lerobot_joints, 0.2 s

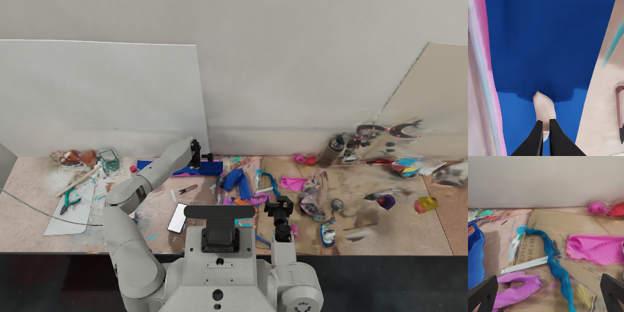R joints 30 -3 -3 126 -5 -26 -1, 452 -246 151, 94 -1 -35, -1 -100 -1, 89. L joints 61 33 -80 -66 -10 36 71, 676 189 67, -1 1 -100, -100 -7 1, 6. Camera -93 -32 1436, 52 0 -85, 2 -100 1
{"right_j1.pos": 30.4, "right_j2.pos": -2.8, "right_j3.pos": -3.4, "right_j4.pos": 125.8, "right_j5.pos": -4.9, "right_j6.pos": -26.3, "right_j7.pos": -0.7, "right_grip.pos": 99, "left_j1.pos": 61.1, "left_j2.pos": 32.7, "left_j3.pos": -80.4, "left_j4.pos": -66.2, "left_j5.pos": -9.8, "left_j6.pos": 35.8, "left_j7.pos": 71.5, "left_grip.pos": 6}

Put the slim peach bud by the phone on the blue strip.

{"right_j1.pos": 30.2, "right_j2.pos": -3.9, "right_j3.pos": -3.2, "right_j4.pos": 125.8, "right_j5.pos": -4.8, "right_j6.pos": -27.2, "right_j7.pos": 0.4, "right_grip.pos": 55, "left_j1.pos": 61.1, "left_j2.pos": 32.7, "left_j3.pos": -80.4, "left_j4.pos": -66.1, "left_j5.pos": -9.8, "left_j6.pos": 35.8, "left_j7.pos": 71.5, "left_grip.pos": 49}
